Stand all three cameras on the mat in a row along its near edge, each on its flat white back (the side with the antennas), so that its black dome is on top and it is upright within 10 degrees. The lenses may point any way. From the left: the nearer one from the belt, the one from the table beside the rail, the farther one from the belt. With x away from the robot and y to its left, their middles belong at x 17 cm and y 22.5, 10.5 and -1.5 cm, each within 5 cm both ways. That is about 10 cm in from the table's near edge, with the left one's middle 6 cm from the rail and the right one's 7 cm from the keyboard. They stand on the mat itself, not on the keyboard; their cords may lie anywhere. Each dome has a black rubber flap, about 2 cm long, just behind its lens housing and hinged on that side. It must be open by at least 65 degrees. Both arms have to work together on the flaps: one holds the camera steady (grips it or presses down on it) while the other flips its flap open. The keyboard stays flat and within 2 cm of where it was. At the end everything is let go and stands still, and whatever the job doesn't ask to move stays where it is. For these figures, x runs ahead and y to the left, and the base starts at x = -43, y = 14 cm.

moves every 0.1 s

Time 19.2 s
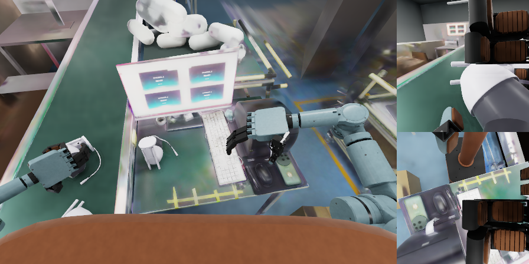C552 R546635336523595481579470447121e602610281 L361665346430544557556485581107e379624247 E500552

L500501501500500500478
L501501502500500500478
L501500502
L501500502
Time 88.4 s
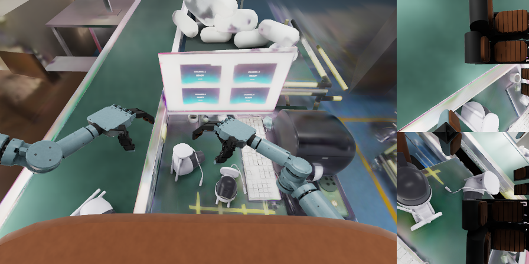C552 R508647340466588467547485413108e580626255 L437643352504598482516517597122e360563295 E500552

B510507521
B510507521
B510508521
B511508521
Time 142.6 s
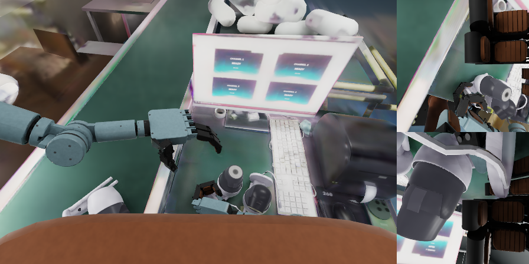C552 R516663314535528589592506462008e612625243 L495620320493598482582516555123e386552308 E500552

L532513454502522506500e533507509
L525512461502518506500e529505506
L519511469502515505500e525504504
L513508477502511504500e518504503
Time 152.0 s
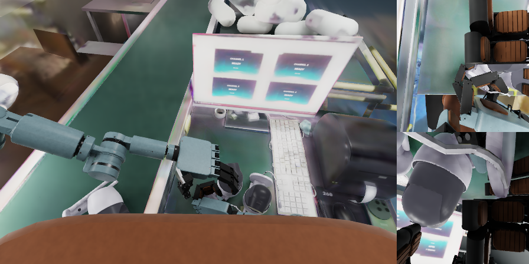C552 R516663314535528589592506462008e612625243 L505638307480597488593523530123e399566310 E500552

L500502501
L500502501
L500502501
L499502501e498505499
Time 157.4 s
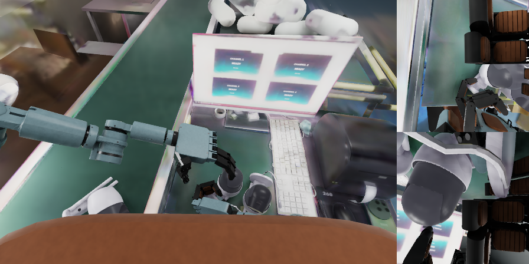C552 R516663314535528589592506462008e612625243 L504636318480597488593523530124e401564311 E500552

hold
L499500502
L499499502
L500499502e498504500
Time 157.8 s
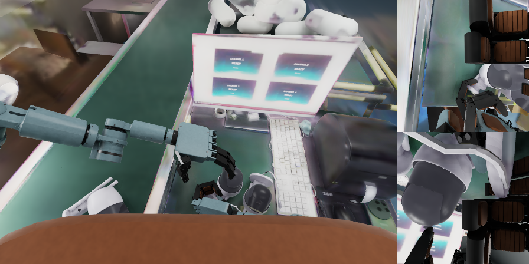C552 R516663314535528589592506462008e612625243 L503635318480597488593523530124e401564311 E500552

L500499502e498504500
L499500503
L499500503
L500500502
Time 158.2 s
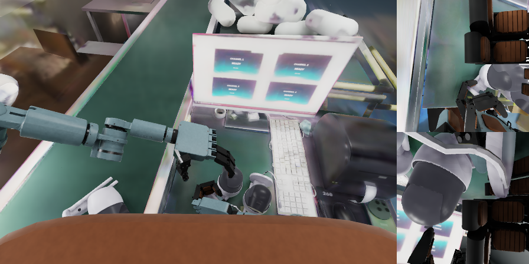C552 R516663314535528589592506462008e612625243 L503635319480597488593523530124e401565311 E500552

L500499502
L500499502
L499500503
L499500503
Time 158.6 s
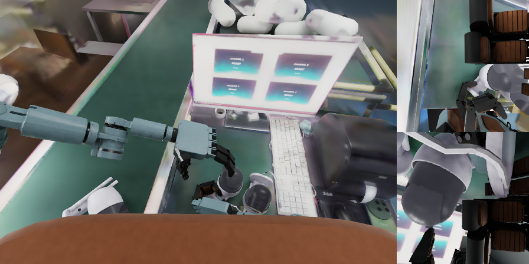C552 R516663314535528589592506462008e612625243 L503635320480597488593523530124e401564311 E500552

L500500502
L500500502
L500500502
L499500503
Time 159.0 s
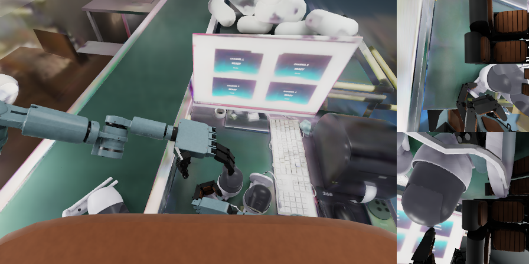C552 R516663314535528589592506462008e612625243 L503635321480597488593523530124e402564311 E500552

L499500503
L500500502
L500500502
L499500503
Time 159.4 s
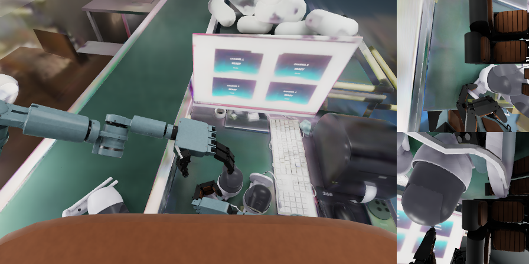C552 R516663314535528589592506462008e612625243 L503634322480597488593523530124e402564311 E500552

L499500503
L500500502
L500500502e499504500
L499500502e499505500
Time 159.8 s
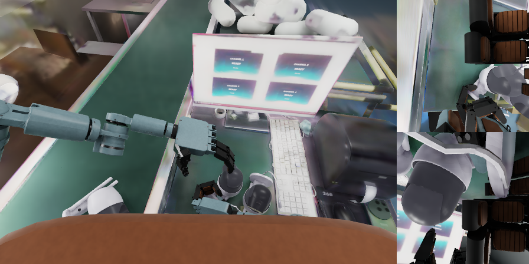C552 R516663314535528589592506462008e612625243 L503634323480597489593523529124e402564311 E500552

L500501502
L500500503
L499500503
L499501502
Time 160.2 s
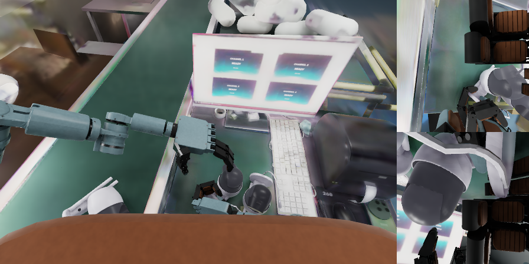C552 R516663314535528589592506462008e612625243 L503634324480597488593523530124e403564311 E500552

L500501502
L500500502
L500500502
L499500502
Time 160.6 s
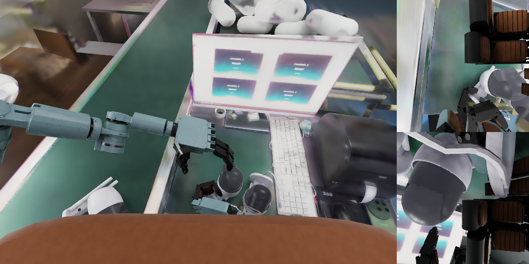C552 R516663314535528589592506462008e612625243 L503634325480597488593523530124e403564311 E500552

L499500502
hold
hold
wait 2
R500501500500499500514 L500494500
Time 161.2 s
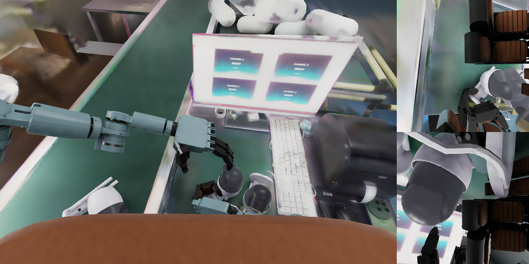C552 R516663314535528590592506462009e612625243 L502634326480597489593523530124e403564311 E500552

R500501500500499500509 L500488501
R500500500500500500507 L500491501
R499500500500500500509 L500492500
R498500500500500500507 L500489500
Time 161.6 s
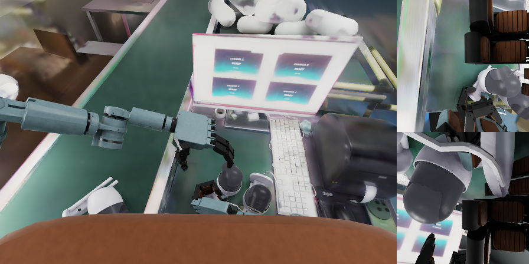C552 R516662314534527590593506463023e612625243 L502630326480597489593523530124e402561311 E500552

L500490500
R498498501500500499505 L500492500
R497497500499501498506 L500491500
R496496501 L500491500
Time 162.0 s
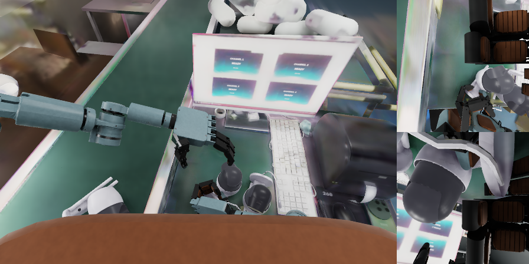C552 R515662314536528589592504462025e609626241 L502626326479597489593523529124e402558311 E500552

R496496501 L500493501
R497497498500499499511 L500497501
R497497496500499498512 Le497506500
R497498496501498498518 Le496507500
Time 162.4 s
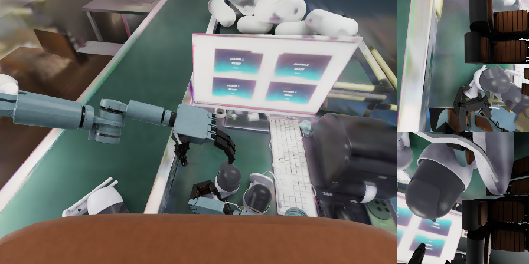C552 R514661313536527589593502462034e607626240 L503624326480597489593523530124e401558311 E500552

R497499495501497499515
R499500495501496499509
R500500497
R500500498500499500515
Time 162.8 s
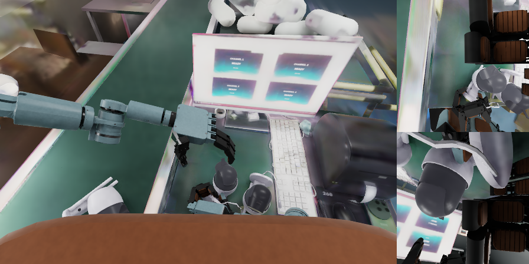C552 R513661312533526591594501466048e608626240 L502624326480597489593523530124e401558311 E500552

R499500497500499500515
R499500496500498500508
R500501496
R500500500
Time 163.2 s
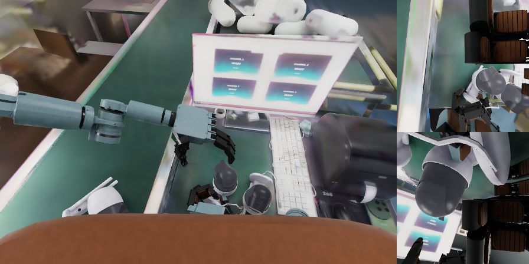C552 R513661311531526591595501468058e609626240 L503624326480597489593523530124e401558311 E500552

R500500500
hold
hold
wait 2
R501500496500500500509
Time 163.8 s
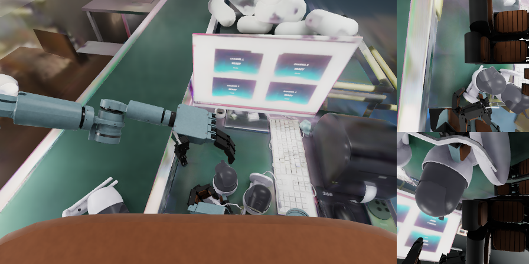C552 R513661311531526592595501468058e609626240 L503624326480597489593523530124e401558311 E500552

R502500491500500500509
R503500490500500500516
R504499492500500500513
R503499495500500500518 L494499501
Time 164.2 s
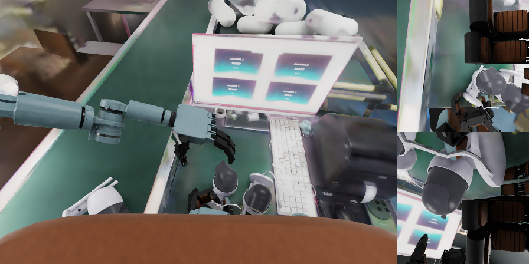C552 R514660307531525592595502468076e610626237 L503624326480597489593523530124e401558311 E500552

R501499497500500500513 L489497502
R501499498500500500506 L487496503
R501499499 L486497503
R501499499 L486497503
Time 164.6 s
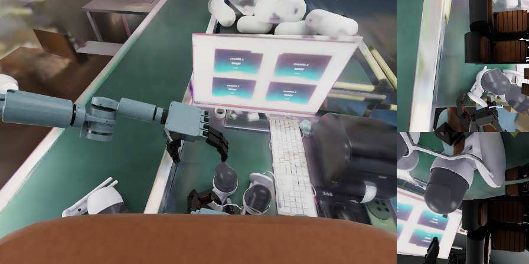C552 R515659306531525592595502468088e610626236 L497623327480597489593523530124e396556311 E500552

R501497499500500500509 L487497502
R500496498500500500509 L487497502
R500496498500500500505 L486497503
R500496499 L486497503
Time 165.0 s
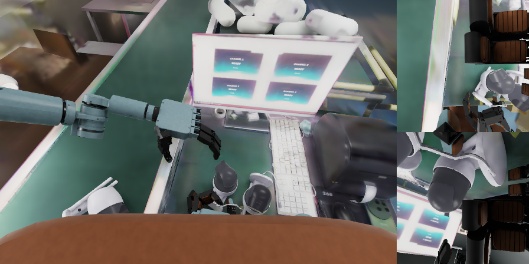C552 R516658306531525592595501468095e610626234 L491622328480597489593523530124e392554310 E500552

R500496499 L486497503e487501497
R500495499500500500505 L486497503e487501497
R500493499500500500505 L487497503
R499492500 L487497502
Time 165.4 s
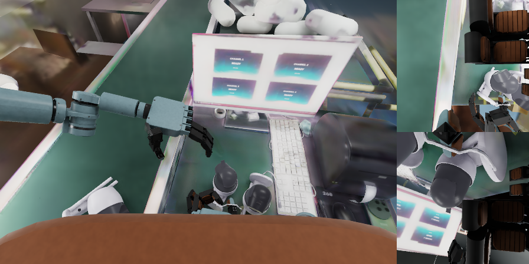C552 R516656305531525592595501468099e610626233 L486620329480597489593523530124e388554309 E500552

R499492500 L486497503
R500492500 L486497503
R500491500 L487497503
R499490500 L486497503
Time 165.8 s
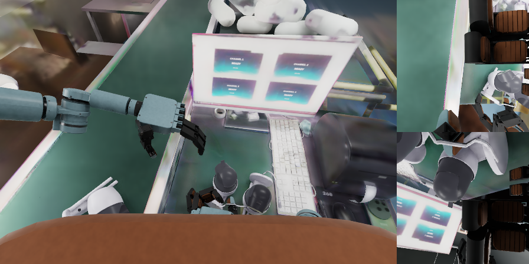C552 R516652305531525592595501468099e608626233 L480619330480597489593523530124e384552308 E500552

R499490500 L486497503
R500489499 L486497503
R500489499 L487497502e489502496
R499489499500500501507 L487497502e489502496
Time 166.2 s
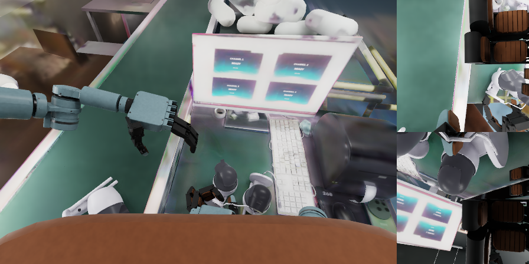C552 R516648305531525592595501468101e607626232 L474617331480597489593523530124e380551306 E500552

R499488499500500501507 L486497503
R499488499 L486496503
R499487499 L487496503
R499487499 L487497503
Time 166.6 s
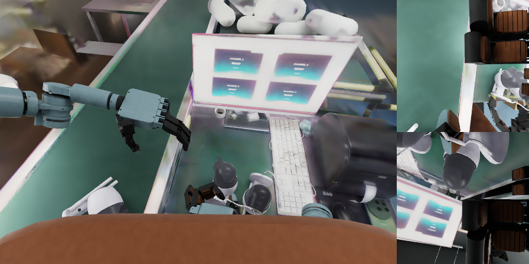C552 R516643305531525592595501468105e604626232 L468615332480597488593523529124e376550305 E500552

R499479497500500500507 L480487504500500500495
R499471495500500500507 L473477505500500500495
R498478497501500501509 L483485505
R498489499501500500507 L496497503
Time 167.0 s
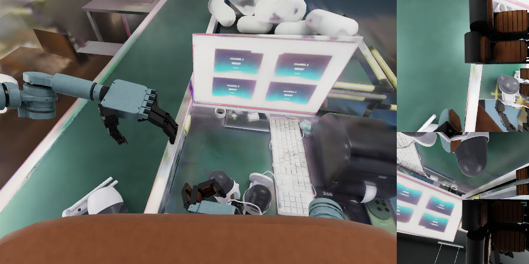C552 R515634303531526591595501467115e600626232 L461609333480597488593523529118e372547302 E500552

R499495499
R499495499
R500496499
R500496500
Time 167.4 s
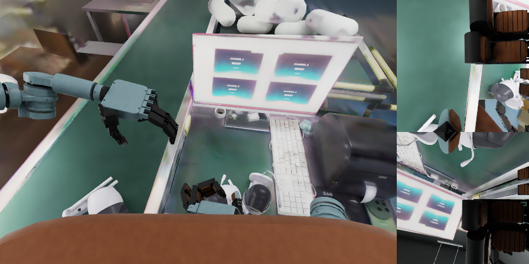C552 R515632303531525592595501468116e599626232 L461609333480597488593523529118e372547302 E500552

R500496500
R499497499
R499497499
R500497499
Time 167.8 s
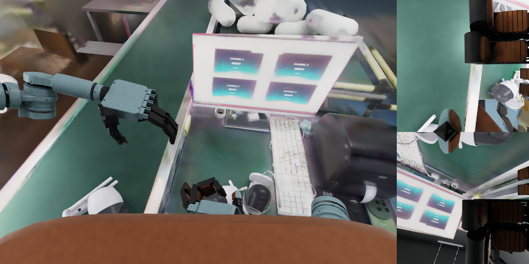C552 R515631302531525592595501468116e598626232 L461609333480597488593523529118e372547302 E500552

R500498500
R499498500
R499497500
R500497499
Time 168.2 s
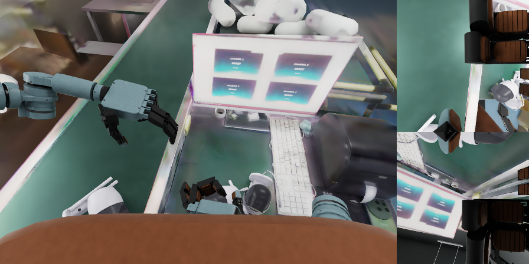C552 R515630302531525592595501468116e598626232 L461609333480597488593523529119e372547302 E500552

R500498499
R500498500
R499498500
R499498499
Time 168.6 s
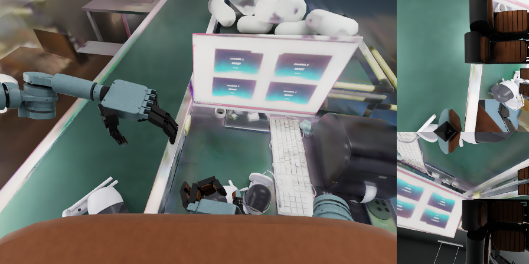C552 R515629302531525592595501468116e597626233 L461609333480597488593523529119e372547302 E500552

R500498499
hold
hold
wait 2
L498499500500498500500e496499497
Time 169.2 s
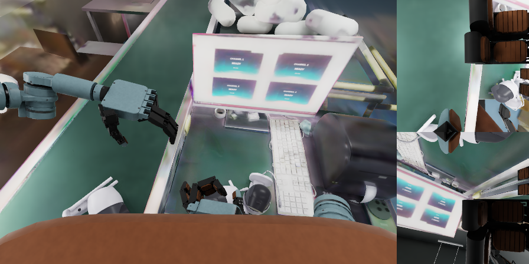C552 R515629302531525592595501468116e597626232 L461609334480597488593523530119e371547302 E500552

L492496500500495500500e486498492
L485491499499491500500e475496484
L480486499499487500500e468494477
L477483497500485499500e465492471
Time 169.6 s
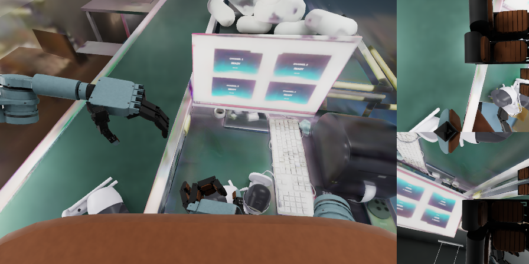C552 R515629302531525592595501468116e597626233 L454605333482597485587523544119e361545295 E500552

L477480496500485499500e466492468
L478480495500486500500e471492469
L483483495501490501500e478493474
L490489496501494500500e487496484
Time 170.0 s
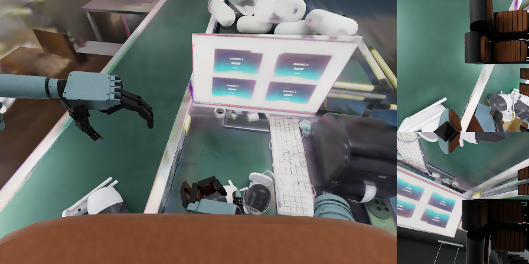C552 R515629302531525592595501468116e597626233 L446597332485597482578523559119e350542284 E500552

L496496499e495499493
hold
hold
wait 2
R498498500500500501500e500500501
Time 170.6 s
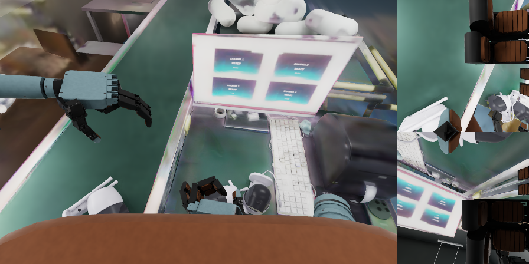C552 R515628302531525592595501468116e597626233 L446597332485597483577522560119e349542282 E500552

R495494500500499503500e500500503
R491488500501498505500e500500504
R487481500502498508500e500500506
R483474500503497511500e500500508
